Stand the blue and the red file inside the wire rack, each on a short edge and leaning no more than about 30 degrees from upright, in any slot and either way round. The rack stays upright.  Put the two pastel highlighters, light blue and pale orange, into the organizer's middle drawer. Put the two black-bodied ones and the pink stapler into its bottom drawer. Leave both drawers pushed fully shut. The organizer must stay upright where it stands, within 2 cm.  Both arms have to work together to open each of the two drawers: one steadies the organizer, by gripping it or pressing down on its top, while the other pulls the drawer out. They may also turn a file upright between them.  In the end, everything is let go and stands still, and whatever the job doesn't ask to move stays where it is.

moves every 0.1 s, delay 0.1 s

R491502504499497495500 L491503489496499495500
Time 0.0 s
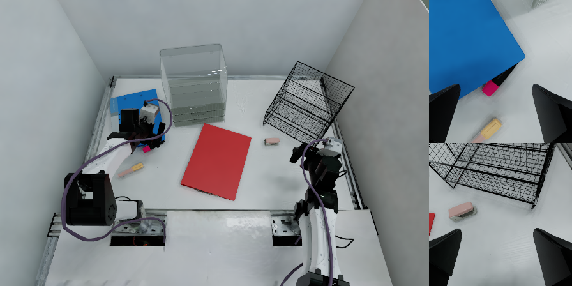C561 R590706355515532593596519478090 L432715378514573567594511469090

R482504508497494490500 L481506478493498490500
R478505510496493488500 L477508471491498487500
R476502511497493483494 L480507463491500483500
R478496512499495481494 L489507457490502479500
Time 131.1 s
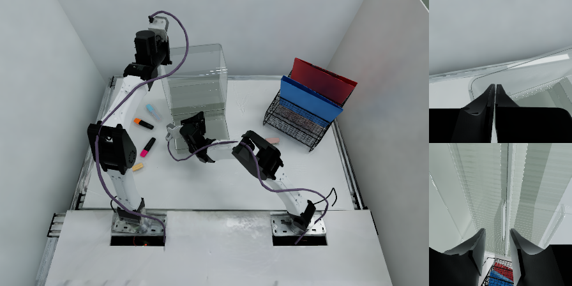C561 R483716405486525596497403525029 L455657440518526595598500481000

R500496501500501500471 L500513499496500501500
R500494503500501500471 L500513499496500501500
R500493503500501500481 L500513499496500501500
R500497502 L500513499496500501500
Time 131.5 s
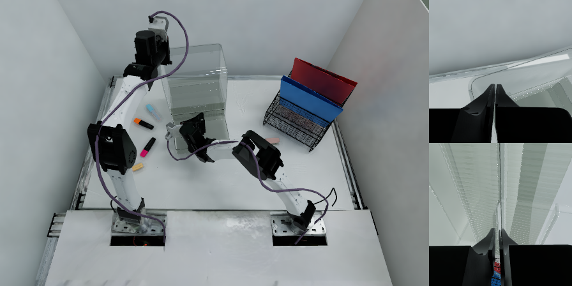C561 R483715405486524596498403524004 L455657440518526595598500481000

R500497502 L500513499496500501500
R500497502 L500513499496500501500
R500497500 L500513499496500501500
R501497498 L500513499496500501500
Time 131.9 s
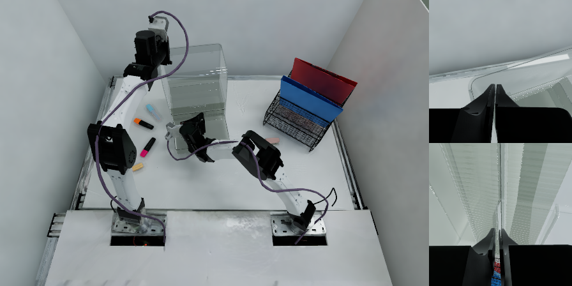C561 R483715405486524596498403524004 L455657440518526595598500481000

R502497490 L500513499496500501500
R503498482 L500513499496500501500
R506498469 L500513499496500501500
R509499459 L500513499496500501500
R511499450 L500513499496500501500
R511499447 L500513499496500501500
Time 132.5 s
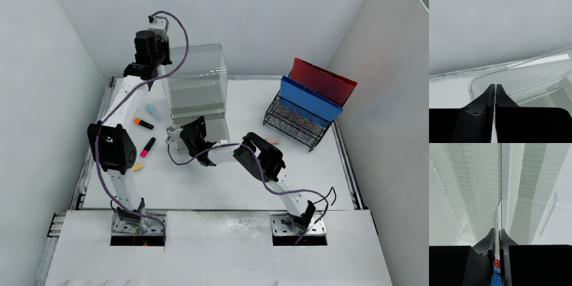C561 R484715398486525596497403525004 L455657440518526595598500481000

R511500446 L500513499496500501500
R511499449 L500513499496500501500
R509499460 L500513499496500501500
R508499465 L500513499496500501500
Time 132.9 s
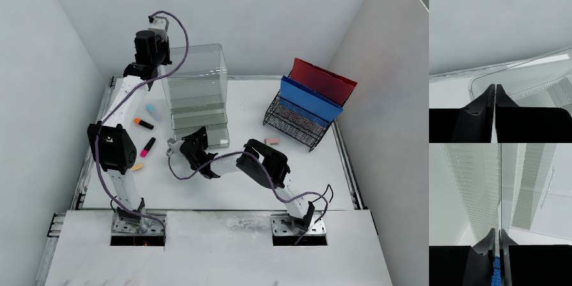C561 R486715385486525596497403525004 L455657440518526595598500481000

R507499469 L500513499496500501500
R507499469 L500513499496500501500
R507499471 L500513499496500501500
R506499475 L500513499496500501500
